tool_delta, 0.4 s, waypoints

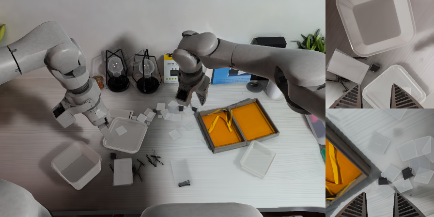R 118 815 761, 16 93 32, -90 0 44, 44. L -188 763 562, 14 99 8, -54 0 84, 48. Camera 891, -1 75 66, 100 1 0

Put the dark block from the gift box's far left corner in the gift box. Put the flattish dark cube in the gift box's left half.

R506505508499501500501 L508492536493503442494
